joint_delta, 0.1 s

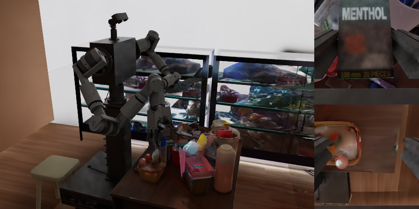R joints 129 -52 -81 -99 52 138 27, 398 -471 257, 0 2 -100, 1 -100 -2, 74. L joints 31 105 -8 -74 -28 66 -54, 365 -160 135, 32 -44 -84, -82 -58 0, 55. Camera 849 -1678 947, -32 88 -34, 94 34 0

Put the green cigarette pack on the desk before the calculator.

L500500500500500500500494
